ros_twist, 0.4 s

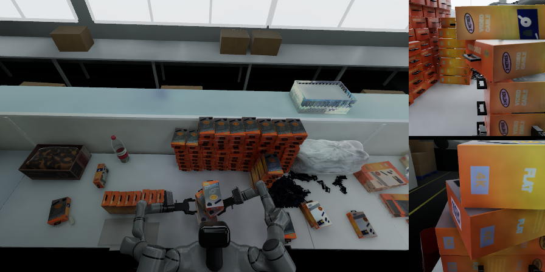R 316 -46 164, -16 86 -49, 98 18 0, 66. L 331 83 166, 17 -91 -38, -98 -18 -1, 66. Camera -101 65 1353, 65 -4 -76, -4 -100 3

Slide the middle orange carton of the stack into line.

right_twist: {linear: {x: 0.011, y: -0.032, z: -0.030}, angular: {x: -0.07, y: 0.00, z: -0.03}}
right_gripper: {position: 0.066}
left_twist: {linear: {x: -0.001, y: 0.031, z: -0.032}, angular: {x: 0.06, y: 0.03, z: 0.03}}
left_gripper: {position: 0.066}
